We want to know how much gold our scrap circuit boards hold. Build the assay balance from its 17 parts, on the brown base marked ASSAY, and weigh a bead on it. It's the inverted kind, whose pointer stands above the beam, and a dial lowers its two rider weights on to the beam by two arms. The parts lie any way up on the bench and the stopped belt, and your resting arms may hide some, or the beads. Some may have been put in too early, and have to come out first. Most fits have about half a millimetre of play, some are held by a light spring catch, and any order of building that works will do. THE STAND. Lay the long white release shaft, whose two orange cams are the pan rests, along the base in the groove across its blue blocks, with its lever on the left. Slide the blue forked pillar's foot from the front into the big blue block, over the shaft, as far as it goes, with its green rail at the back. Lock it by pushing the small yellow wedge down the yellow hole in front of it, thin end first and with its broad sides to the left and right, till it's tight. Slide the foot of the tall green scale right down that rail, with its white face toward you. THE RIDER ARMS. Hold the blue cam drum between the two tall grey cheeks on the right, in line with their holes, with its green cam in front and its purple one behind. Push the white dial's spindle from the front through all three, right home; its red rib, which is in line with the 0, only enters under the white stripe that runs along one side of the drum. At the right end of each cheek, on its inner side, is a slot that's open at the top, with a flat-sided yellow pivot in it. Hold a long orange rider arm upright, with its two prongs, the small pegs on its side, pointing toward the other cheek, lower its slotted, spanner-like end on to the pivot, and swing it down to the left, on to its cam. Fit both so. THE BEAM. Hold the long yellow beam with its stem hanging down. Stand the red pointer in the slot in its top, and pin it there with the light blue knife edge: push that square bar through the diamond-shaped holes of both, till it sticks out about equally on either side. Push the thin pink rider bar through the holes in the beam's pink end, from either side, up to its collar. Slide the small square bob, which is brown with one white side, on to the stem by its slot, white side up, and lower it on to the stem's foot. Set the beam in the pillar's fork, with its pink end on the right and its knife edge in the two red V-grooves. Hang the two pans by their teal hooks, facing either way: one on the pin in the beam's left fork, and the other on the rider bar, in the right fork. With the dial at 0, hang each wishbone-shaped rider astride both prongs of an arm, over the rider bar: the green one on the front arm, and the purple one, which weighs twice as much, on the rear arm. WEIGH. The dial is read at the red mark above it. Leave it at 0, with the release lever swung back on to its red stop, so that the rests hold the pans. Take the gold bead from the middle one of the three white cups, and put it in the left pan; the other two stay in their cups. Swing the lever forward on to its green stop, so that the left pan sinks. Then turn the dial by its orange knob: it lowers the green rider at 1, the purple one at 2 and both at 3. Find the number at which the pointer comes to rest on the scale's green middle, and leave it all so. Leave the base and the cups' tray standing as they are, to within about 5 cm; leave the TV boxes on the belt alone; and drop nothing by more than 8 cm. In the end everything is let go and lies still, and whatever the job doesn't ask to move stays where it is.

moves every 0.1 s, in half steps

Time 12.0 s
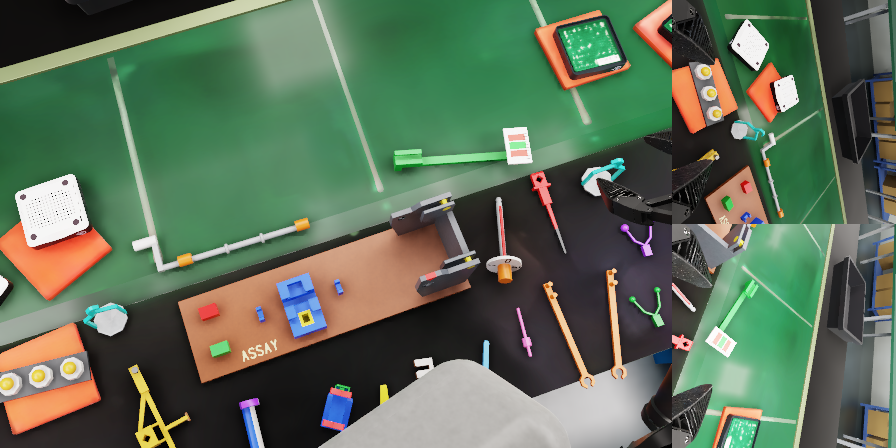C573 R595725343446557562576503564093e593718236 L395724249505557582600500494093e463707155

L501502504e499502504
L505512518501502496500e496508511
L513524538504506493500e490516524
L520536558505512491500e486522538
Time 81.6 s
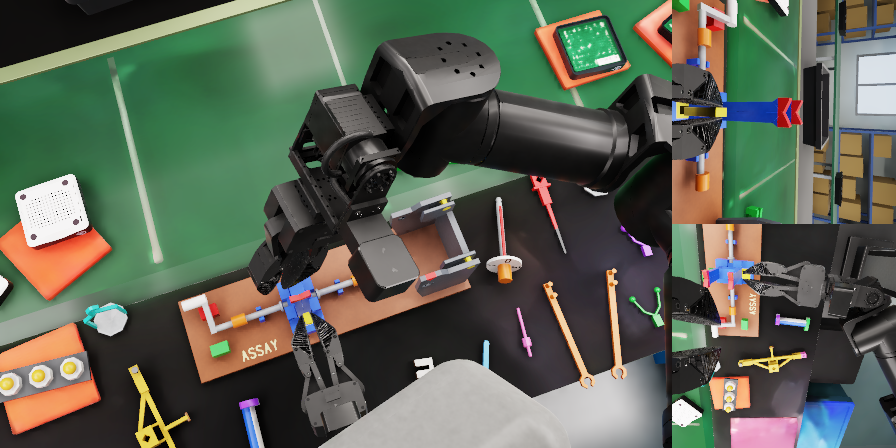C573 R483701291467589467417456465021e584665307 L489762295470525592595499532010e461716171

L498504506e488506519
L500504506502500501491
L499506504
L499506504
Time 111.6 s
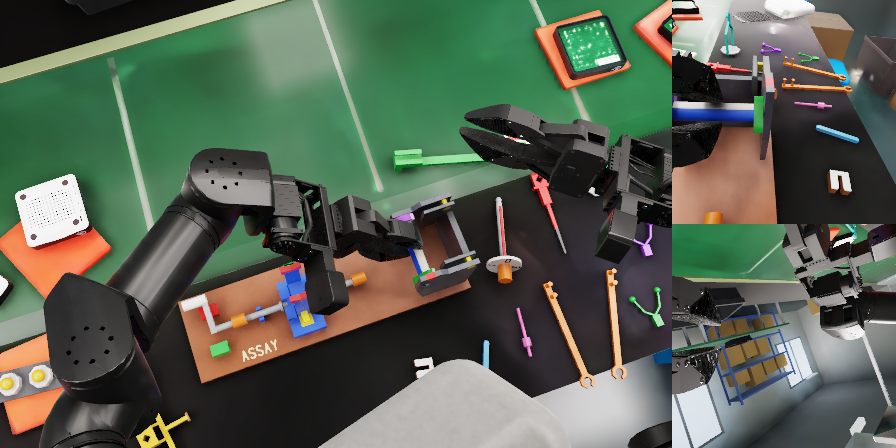C573 R541704345406501533511406532021e637683257 L531757319574567497434571477020e446679263

R524512505500506500500e506498487
R510506503e501498496
R503500503
hold
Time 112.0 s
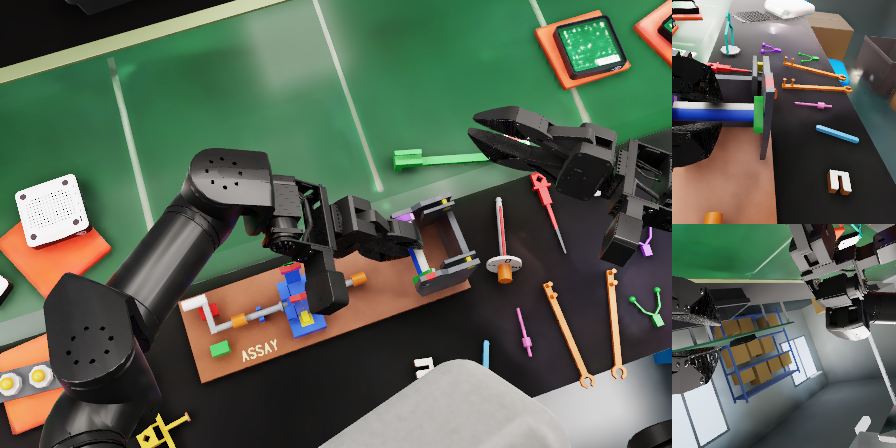C573 R544705345407501536511406531021e638682256 L531757319574567497434571477020e446679263

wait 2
R497502501495506509500e497512489
R492512500479522535500e487538460
R497540495455542564500e475566419
R524596484432564579500e460578379
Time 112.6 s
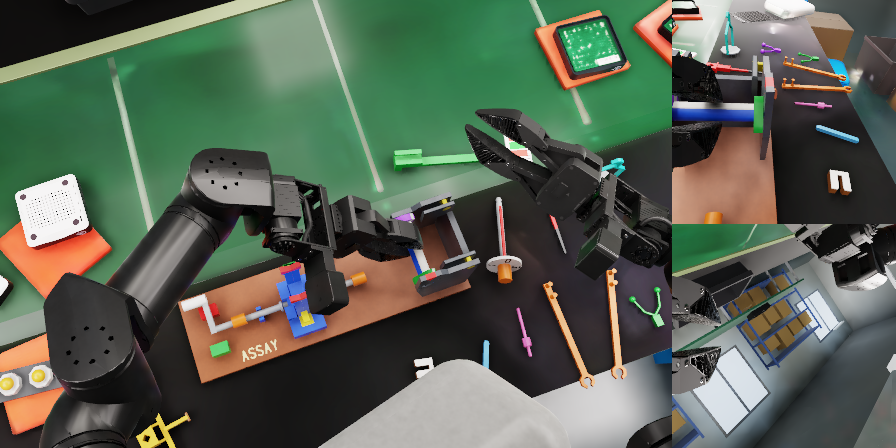C573 R546709348422482560550424542021e634691244 L531757319574567497434571477020e446679263

R563660465414584582500e448570344
R587724416402592574500e437550324
R590756358398592559500e429522323
R568742314403582543500e430498340
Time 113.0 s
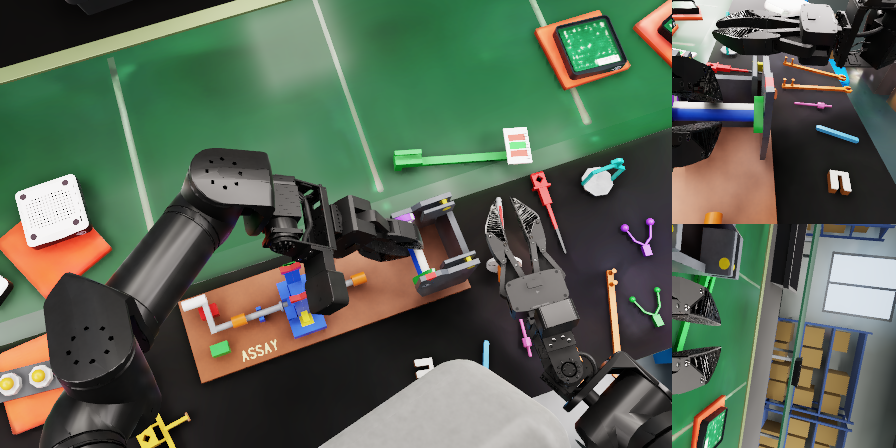C573 R565755330484515597597487518021e622700212 L531757319574567497434571477020e446679263

R538688311420562530500e440484375
R512606366451536516500e461484423
R503536442482514505500e482492469
R500504487
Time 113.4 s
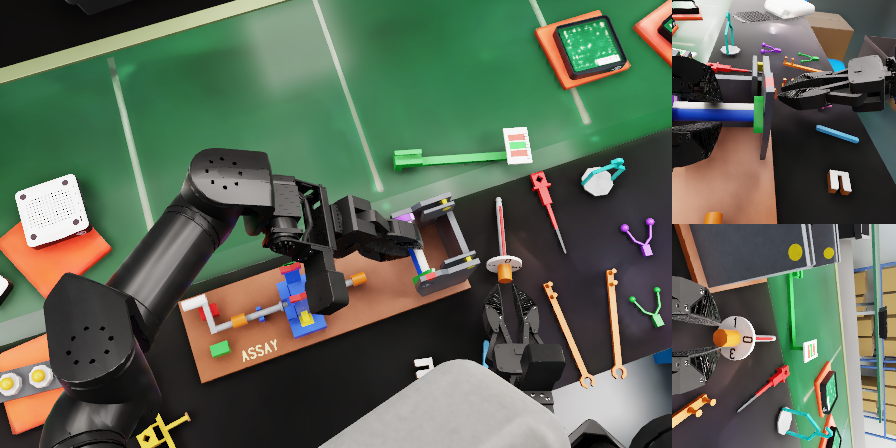C573 R568774308503543590600499497021e615698197 L531757319574567497434571477020e446679263

hold
hold
hold
R501504504500502500515
R501506511499502502515
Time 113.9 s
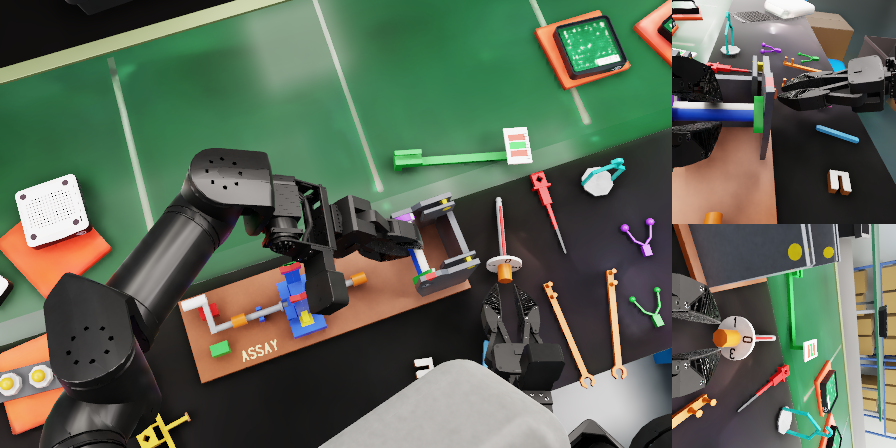C573 R568775308503543590600500497028e614698197 L531757319574567497434571477020e446679263

R502506513499500502511
R502504513
R503506511
R503504511
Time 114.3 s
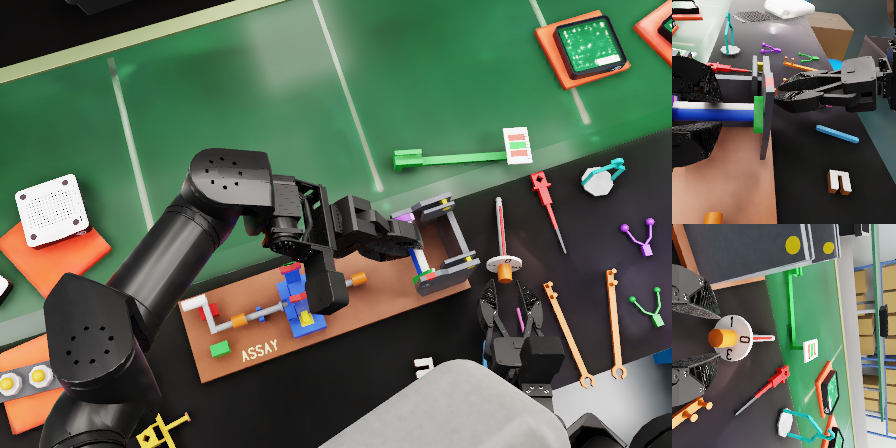C573 R568775310503544590600500497035e614699198 L531757319574567497434571477020e446679263

R503504511
R503504511
R503506511e507506517
R503506509499500502500e507504517
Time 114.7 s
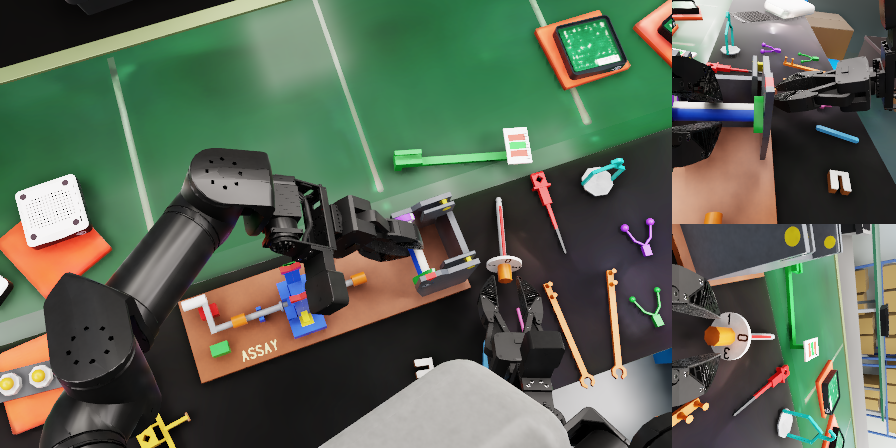C573 R569776312503544590600501496035e614700200 L531757319574567497434571477020e446679263

R499504510
R499504510
R501504511
R502502507
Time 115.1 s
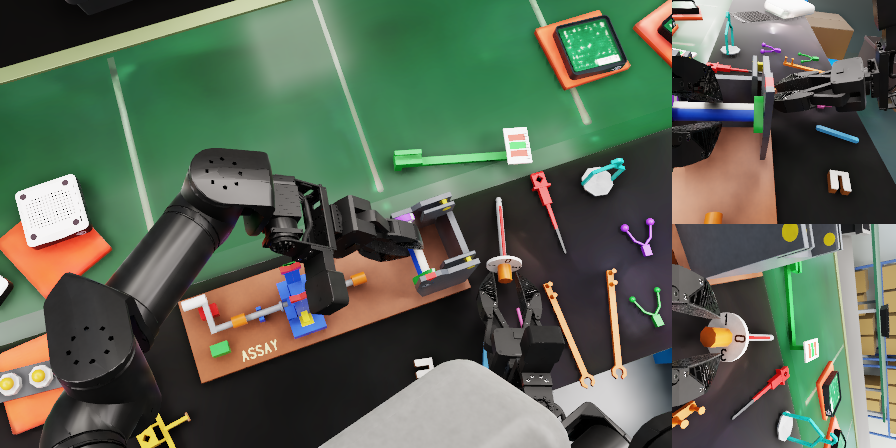C573 R569777314503544590600501496035e614701202 L531757319574567497434571477020e446679263

R502502507
R501504509
R502504507
R501502503
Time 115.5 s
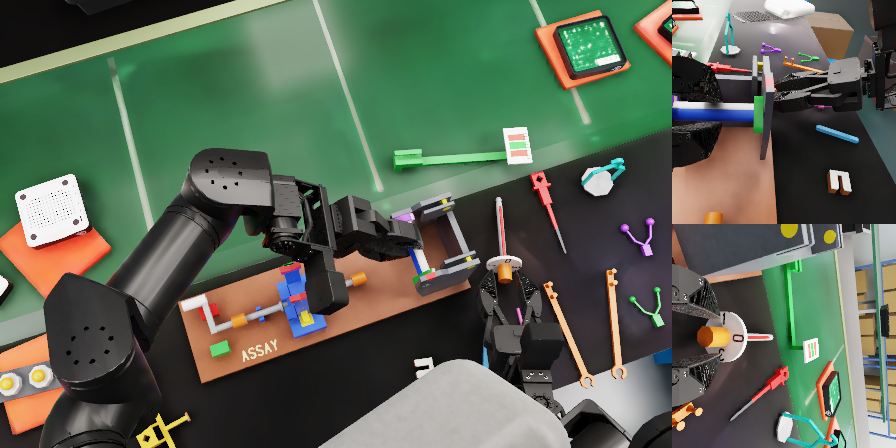C573 R569777315503544590600501497035e614701202 L531757319574567497434571477020e446679263

hold
hold
hold
R501500503500502500473
R501500503500502500473
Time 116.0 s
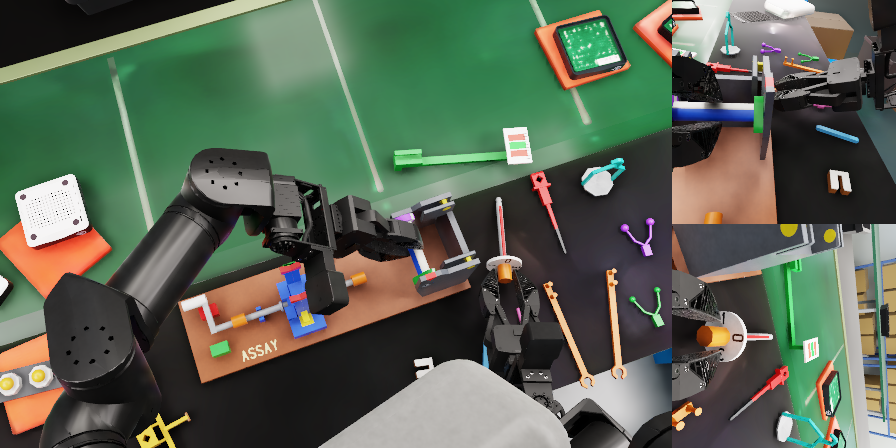C573 R569777315503544590600501496024e614701202 L531757319574567497434571477020e446679263

R500500500500500500480
R500500500500500500489
R500500500500500500489
R500502500500500500489
R500492500
R500484500
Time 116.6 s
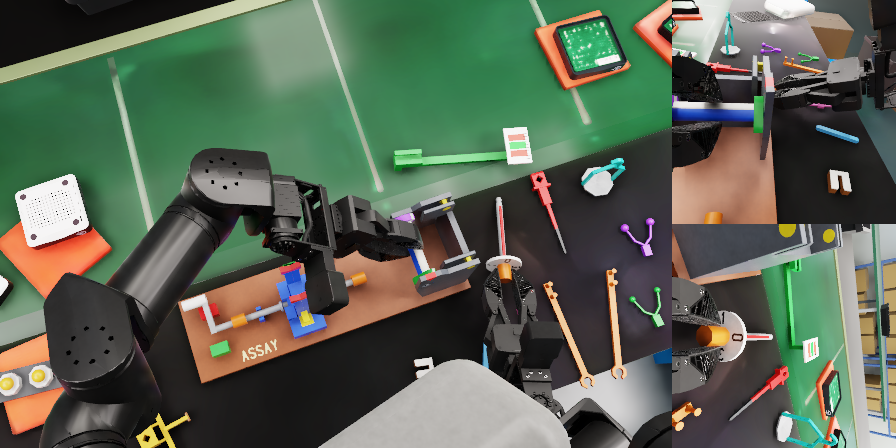C573 R569777315503544590600501496020e615701202 L531757319574567497434571477020e446679263

R500460500
R500442500
R499432502
R500434500
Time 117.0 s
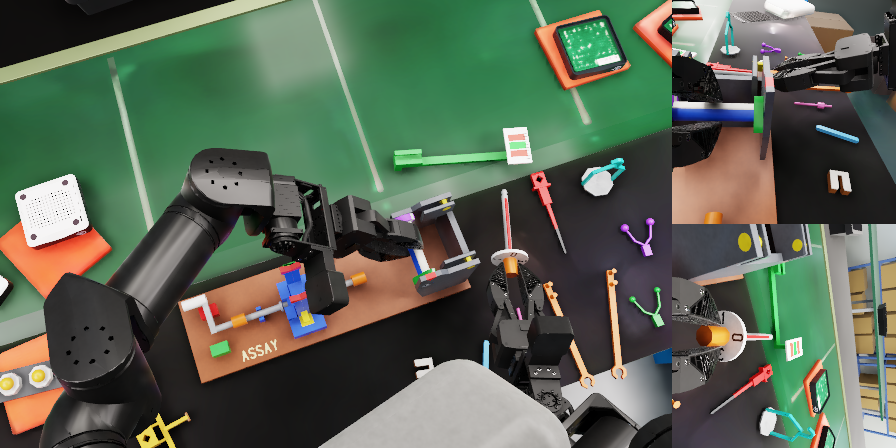C573 R569768315503544590600501496020e619697201 L531757319574567497434571477020e446679263

R500460500
R498486499
hold
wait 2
R491506481496498507490e505490491
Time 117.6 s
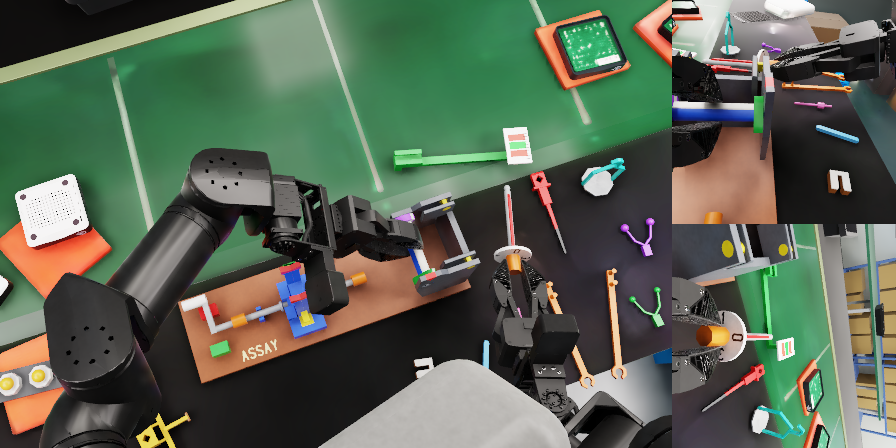C573 R569763314502544590600502496020e621694199 L531757319574567497434571477020e446679263

R475520432488492526490e512464468
R465526376482488545490e522432444
R476518340478490552490e525406432
R500500339478498550490e524394436
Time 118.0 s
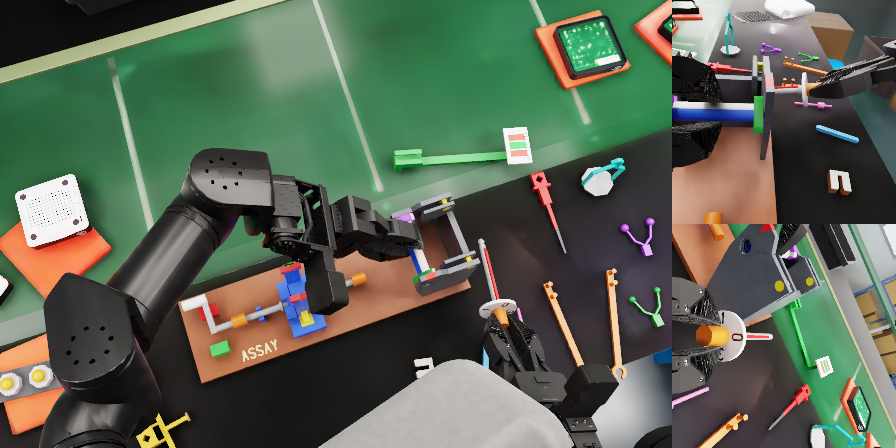C573 R563765291480551584594535501020e624682190 L531757319574567497434571477020e446679263

R518482367486504540490e519404451
R520482416491504522490e511434472
R512496462496502507490e505472489
R504496493
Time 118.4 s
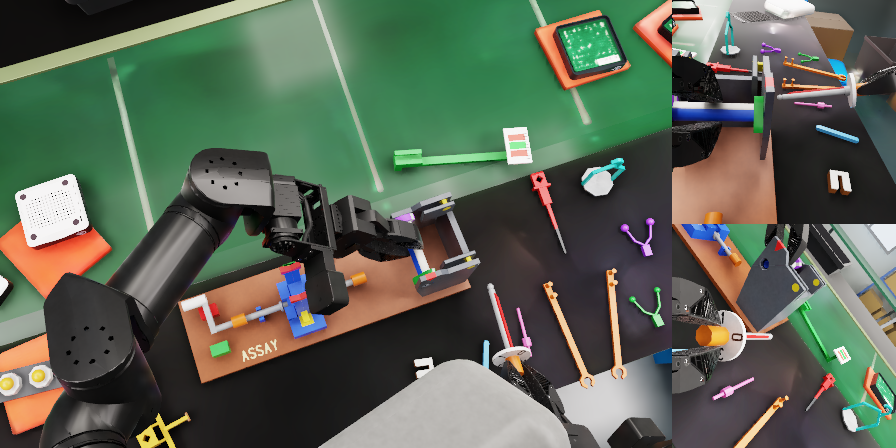C573 R565762276475552582587548496020e627670184 L531757319574567497434571477020e446679263

hold
hold
hold
R488500498503498505490e499508504
R463500493509494518490e495528509
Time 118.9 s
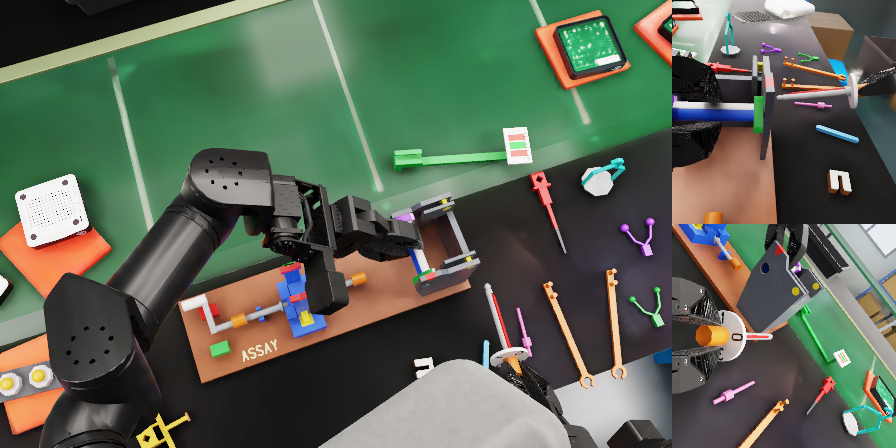C573 R563761276472548583586552499020e626672185 L531757319574567497434571477020e446679263

R438500485518490531490e488550517
R426494475525486535490e484566526
R430488470528484532490e482566530
R442486470526484525490e483556528
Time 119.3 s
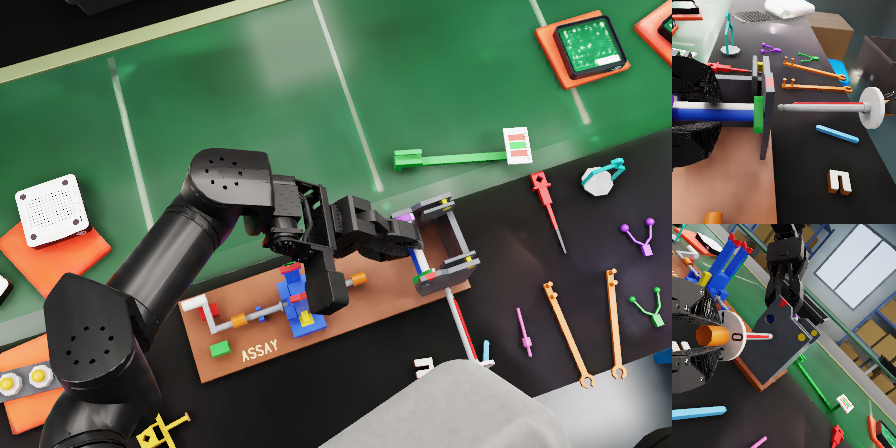C573 R550758271455523586570569518020e624682189 L531757319574567497434571477020e446679263

R465492479517488514490e490536520
R484498491505494504490e497514510
hold
hold
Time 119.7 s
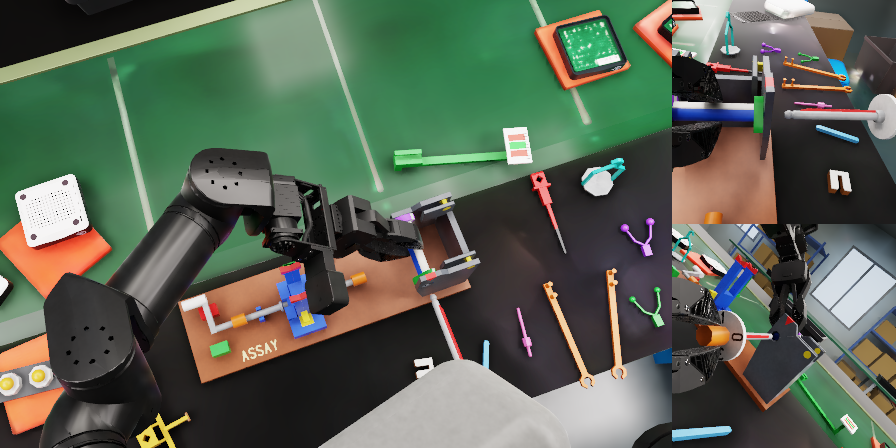C573 R547757269451518585567570524020e623686192 L531757319574567497434571477020e446679263

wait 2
R499500504
R498500506
R497500510
R498498512503500499490
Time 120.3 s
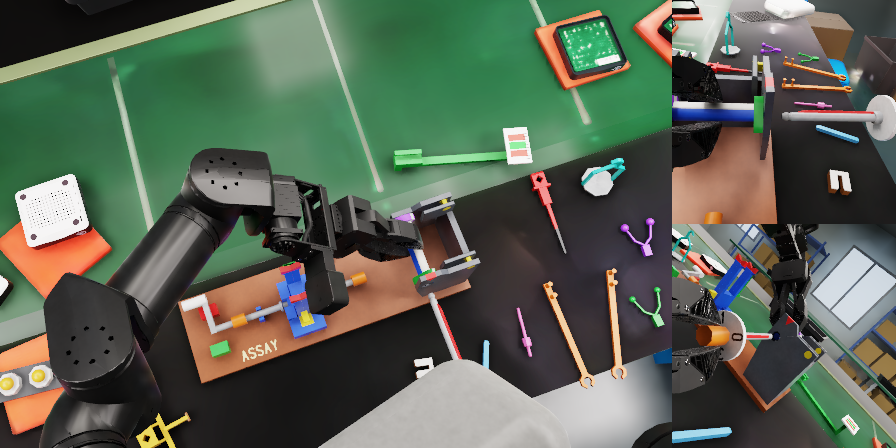C573 R547757270451518585567570524020e623686192 L531757319574567497434571477020e446679263

R498498512
R499500510
R499500510
R498498512
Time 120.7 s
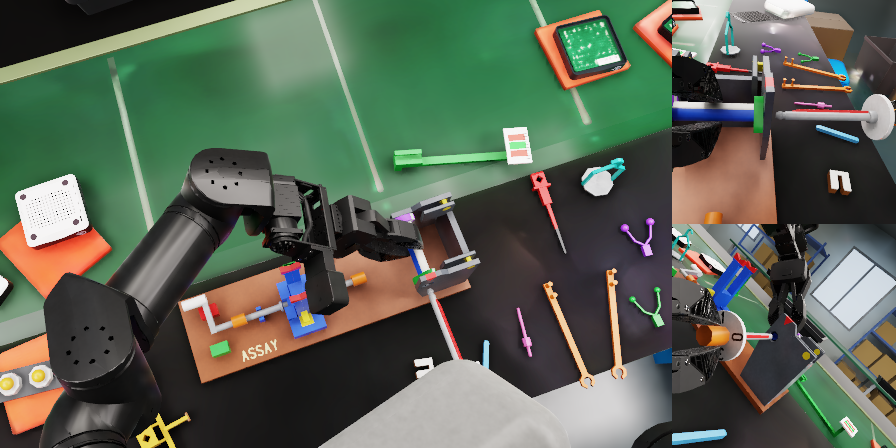C573 R546757272451518585567570525020e623687193 L531757319574567497434571477020e446679263

R499498510
R498498506
hold
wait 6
R499500504
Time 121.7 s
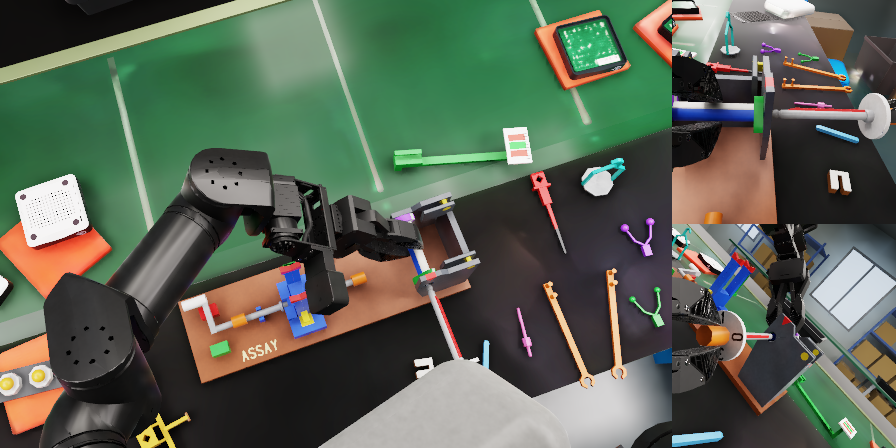C573 R546757273451517585567570525020e623687193 L531757319574567497434571477020e446679263

R498500506
R498500506
R498500506
R498500508
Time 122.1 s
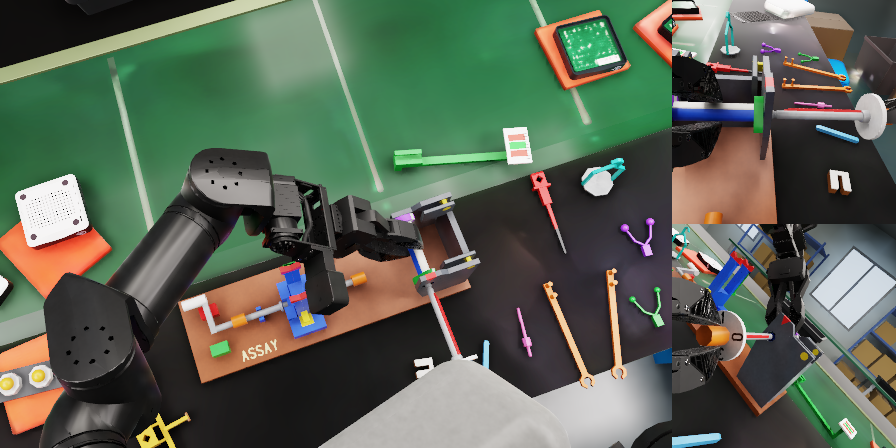C573 R545757274451518585567570525020e623688193 L531757319574567497434571477020e446679263

R498500506
R498498506
R498500508
R497500510
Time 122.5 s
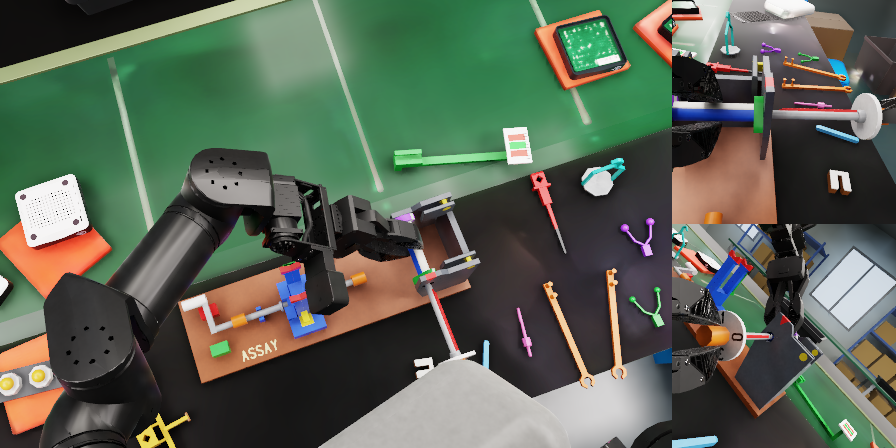C573 R545757276451517585567570525020e623688194 L531757319574567497434571477020e446679263

R500500508
R500500508
R497500510
R497498510
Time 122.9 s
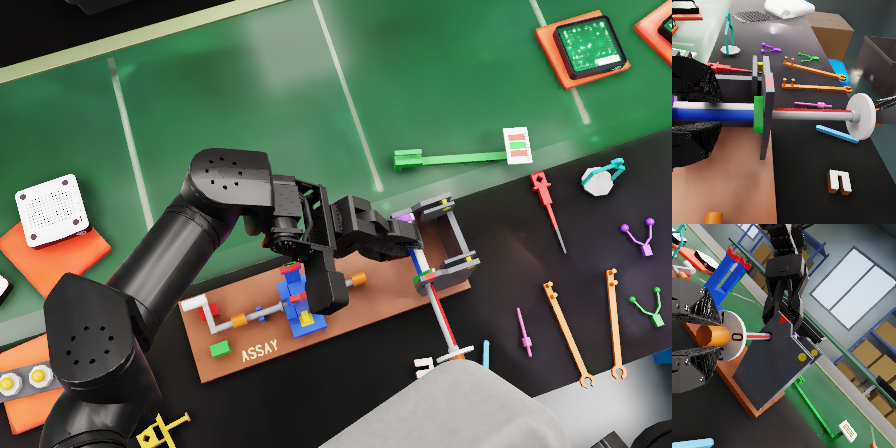C573 R544757277451518585567570525020e623689195 L531757319574567497434571477020e446679263

R497498510
R497498510
R497500510
R498500508
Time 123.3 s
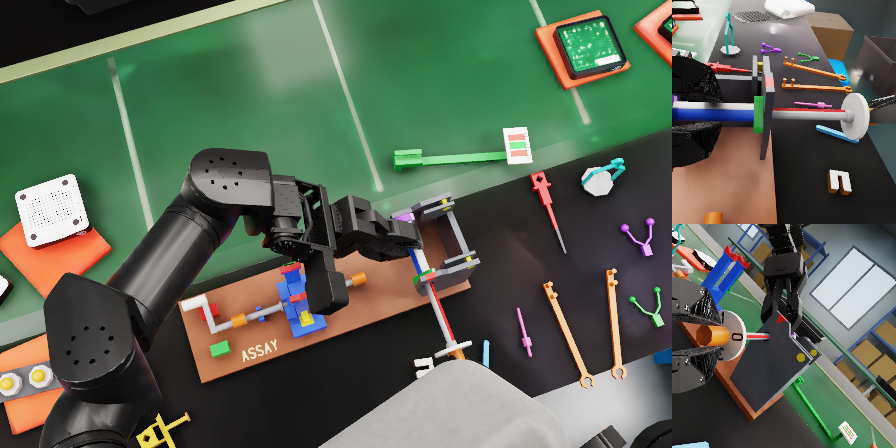C573 R544757279451518585568570525020e623689195 L531757319574567497434571477020e446679263

R500498508
R497498510
R497500510
R497500510
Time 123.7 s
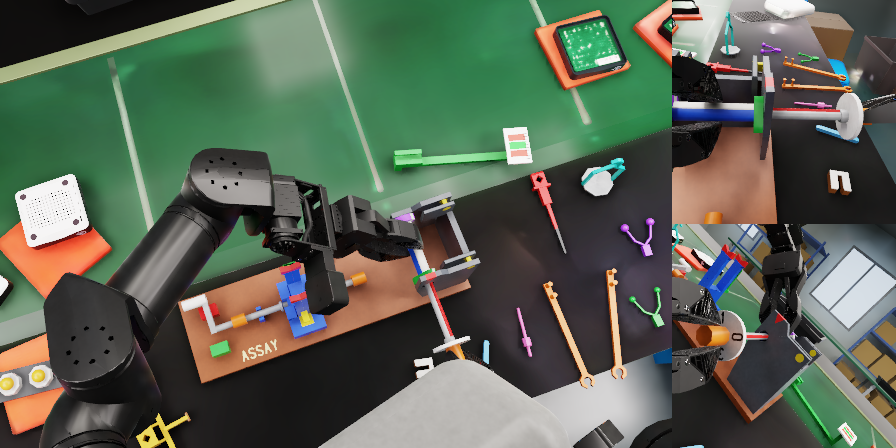C573 R543757280451518585568569525020e623690196 L531757319574567497434571477020e446679263

R498500508
R498498506
R501498504
R500500500
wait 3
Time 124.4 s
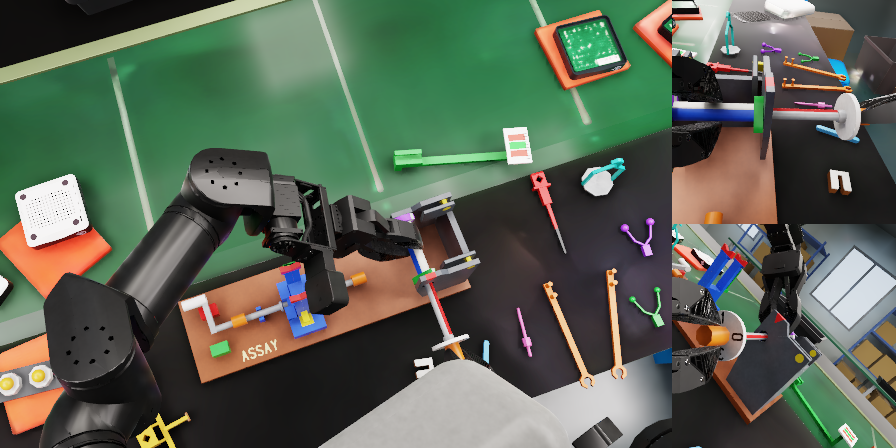C573 R543757281451518585568569525020e623690196 L531758319574568497434571477020e446679263

L500500500500500500514
L500500500500500500508
L500500500500500500506
hold
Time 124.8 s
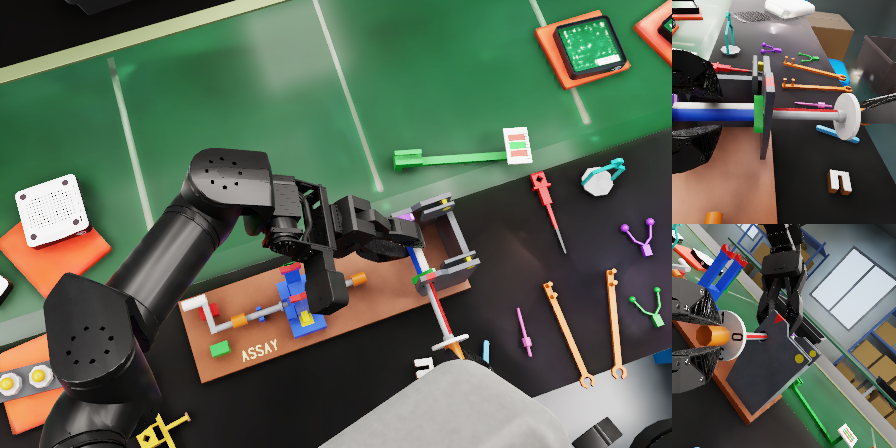C573 R543757281451517585567569525020e623690196 L531758319574568497434571477027e446679263

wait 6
R499500504
R498500508
R497500510
R497498510
R497498510
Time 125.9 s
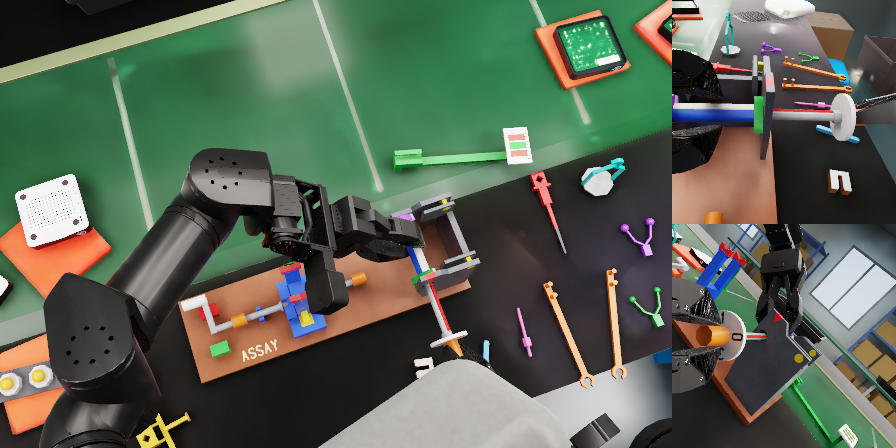C573 R542757283451518585567570525020e623691197 L531758319574568497434571477027e446679263

R496496511
R498496512498498499490
R498496512
R499498510
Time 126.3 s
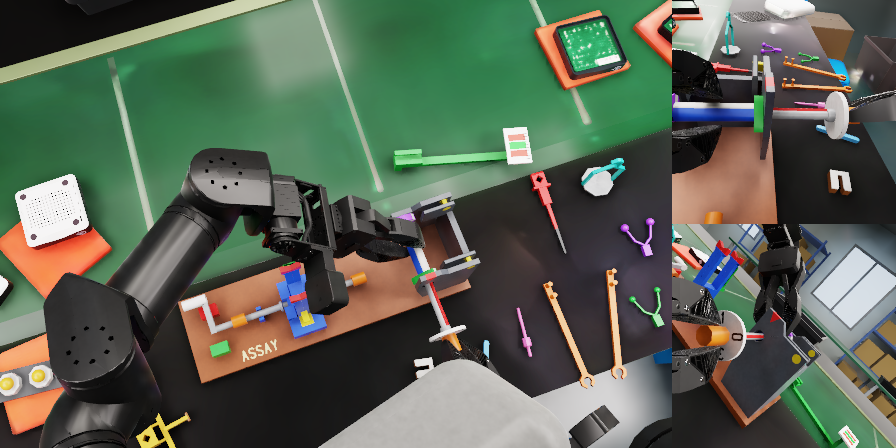C573 R542757284450518585567570524020e623691198 L531758319574568497434571477027e446679263

R497498510
R497498510
R496498511
R496498511
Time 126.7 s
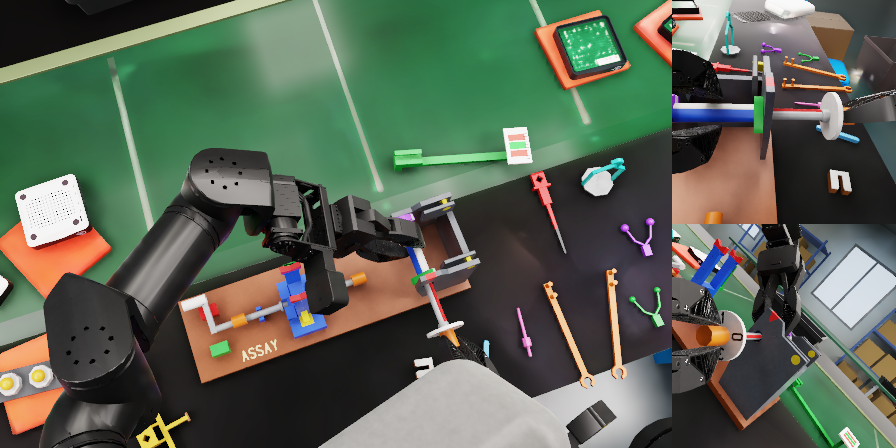C573 R541757286450519585567570524020e623691199 L531758319574568497434571477027e446679263

R498498512
R500498508
R498498508
R498498508
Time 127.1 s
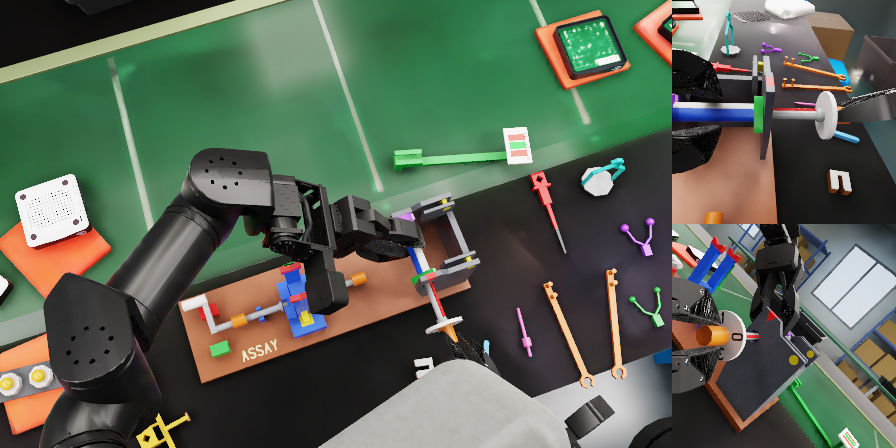C573 R541757288450518585567570524020e623692200 L531758319574568497434571477027e446679263

R497498510
R496500511
R496498511
R498498512
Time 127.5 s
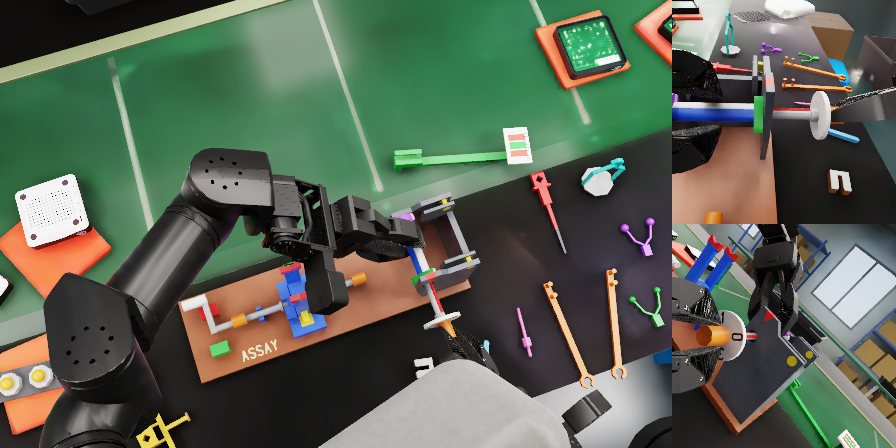C573 R540757289450518585567570524020e623693200 L531758319574568497434571477027e446679263

R497498510
R497498510
R497498510
R496498511
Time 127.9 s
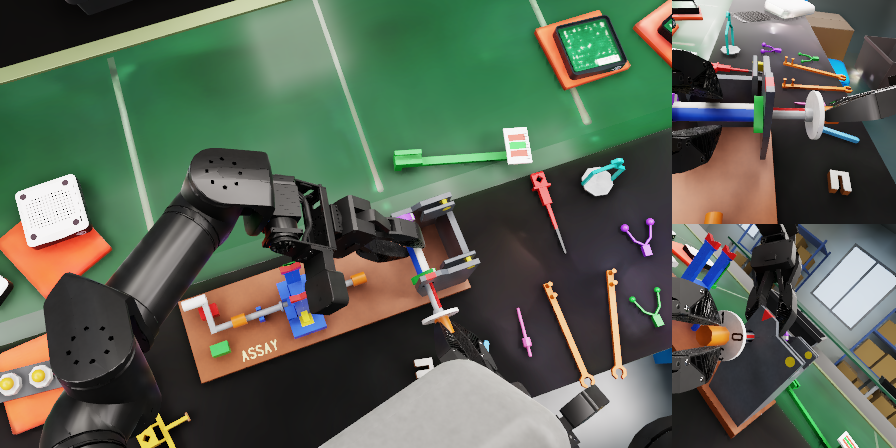C573 R539757291450518585567570524020e623693201 L531758319574568497434571477027e446679263

R496498511
R498498512
R499500510
R497498510
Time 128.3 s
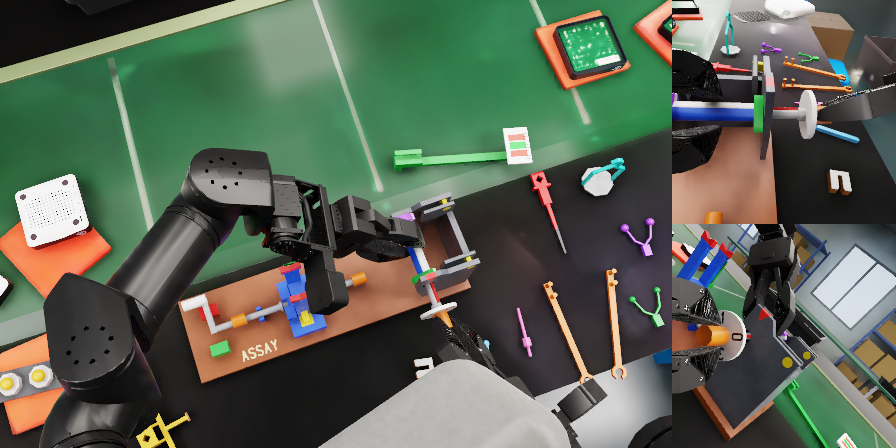C573 R539757293450518585567570524020e623694202 L531758319574568497434571477027e446679263

R498500508
R497498510
R497500510
R496498511
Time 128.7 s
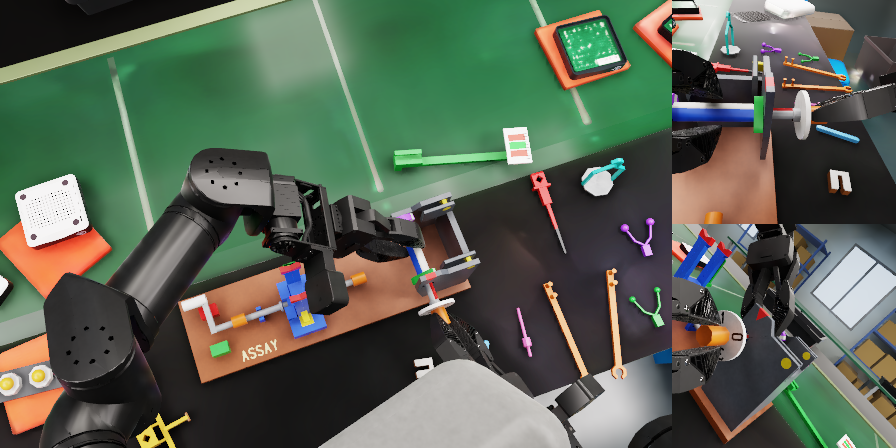C573 R538757294450518585567570524020e623695203 L531758319574568497434571477027e446679263

R496498511
R499498510
R499498510
R497498510
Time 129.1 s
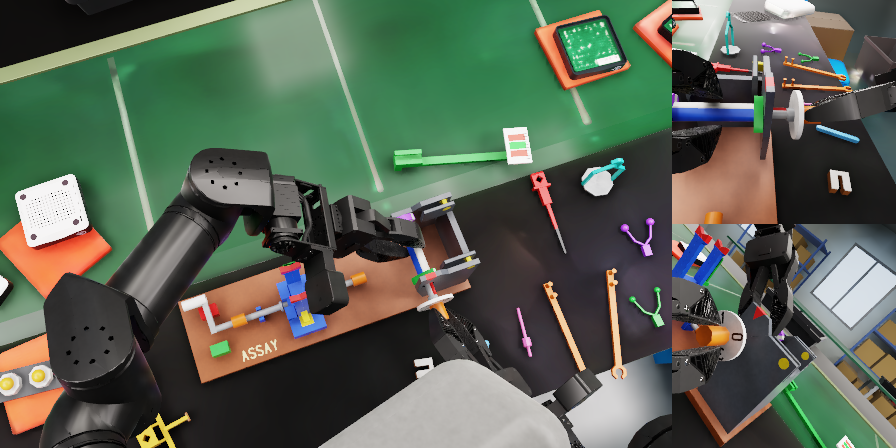C573 R538757296450518585567570524020e623695204 L531758319574568497434571477027e446679263

R496498511
R496498511
R496498511
R497498510
